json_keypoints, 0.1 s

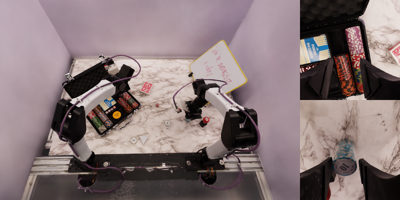R 253 -250 62, -6 33 -94, 98 20 0, 47. L 390 162 124, 61 28 -74, 47 -88 6, 47. Camera -135 12 889, 51 -3 -86, -2 -100 2
{"right": {"points": [261.0, -289.8, 175.2, 220.4, -257.0, 62.0, 285.9, -243.7, 62.2]}, "left": {"points": [316.5, 128.5, 213.0, 405.9, 132.5, 126.2, 374.1, 191.6, 122.2]}}

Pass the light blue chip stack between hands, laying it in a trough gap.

{"right": {"points": [260.1, -289.7, 172.7, 227.0, -255.2, 59.9, 275.3, -245.2, 59.6]}, "left": {"points": [293.6, 141.4, 200.5, 389.8, 117.3, 124.2, 372.9, 185.8, 114.4]}}
